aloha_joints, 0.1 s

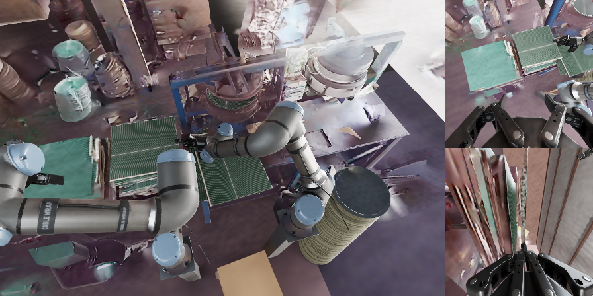R joints -48 -127 -100 -132 -118 90, 569 189 132, 34 94 0, 0 0 100, 2. L joints -6 -76 -77 -121 72 102, 247 608 515, 30 -10 -95, -30 -95 0, 88. Camera -231 138 1261, 52 -13 -85, -26 -97 0
[-0.105, -1.318, -1.344, -2.120, 1.261, 1.773, 1.00, -0.842, -2.224, -1.753, -2.309, -2.067, 1.567, 0.03]

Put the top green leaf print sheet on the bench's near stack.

[-0.105, -1.318, -1.344, -2.120, 1.261, 1.773, 1.00, -0.846, -2.254, -1.754, -2.279, -2.070, 1.567, 0.00]
